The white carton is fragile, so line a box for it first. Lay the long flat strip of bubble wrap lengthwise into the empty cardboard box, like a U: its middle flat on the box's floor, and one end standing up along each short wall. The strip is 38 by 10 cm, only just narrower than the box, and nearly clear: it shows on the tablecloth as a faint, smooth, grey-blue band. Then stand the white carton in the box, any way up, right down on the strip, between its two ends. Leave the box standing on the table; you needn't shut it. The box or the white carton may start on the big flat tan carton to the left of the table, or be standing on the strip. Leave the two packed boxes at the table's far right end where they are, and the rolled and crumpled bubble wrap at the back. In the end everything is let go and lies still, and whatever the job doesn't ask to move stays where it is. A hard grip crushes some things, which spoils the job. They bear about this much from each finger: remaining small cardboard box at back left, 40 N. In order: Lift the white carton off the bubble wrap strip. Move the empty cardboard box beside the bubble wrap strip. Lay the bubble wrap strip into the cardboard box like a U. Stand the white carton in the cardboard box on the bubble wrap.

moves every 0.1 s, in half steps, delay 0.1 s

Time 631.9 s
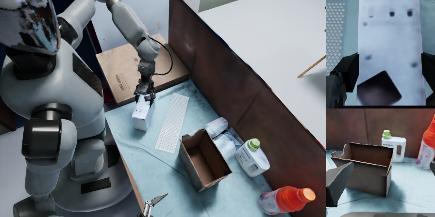C560 R515673259577526559561500420099e390696259 L474725381487585450403500525068e431626482

R514492516492490503495 L500500500500500500520
R531486533483476506485e517444397 L500500500500500500516
R543480549475466509487e537414359 L500498500500500500505
R548484555468462513479 L500482500
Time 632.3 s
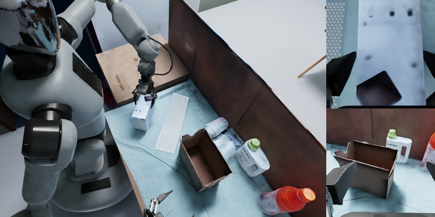C560 R521669265567535566572493431085e397686244 L474725381487585450403500525087e430625482

R550482558470460513485 L500466500
R550486558470460513478e603374380 L502444498
R548492555471460511485e604354394 L500430498
R541516555469460511482 L502438498
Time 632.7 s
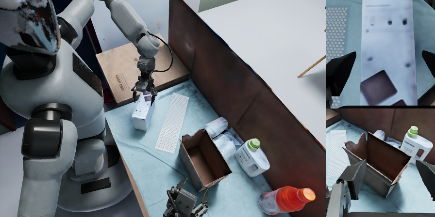C560 R529666276546552572587488453065e413667221 L474717381486585450403499525087e429623483

R541526553471460511489 L500452500
R536536556473458511493 L500474500
R535546554471460509500e618340484 L500488500
R527564551471460509500
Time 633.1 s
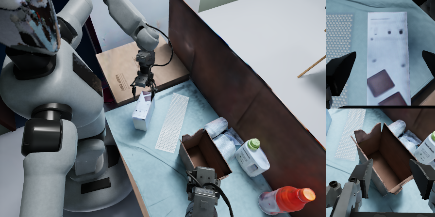C560 R538671291518570569598487488050e440634212 L474710381487585450403500525087e427621483

R521578552473458509500
R521586550473458511500
R521588550471458509500
R519578546473464507500
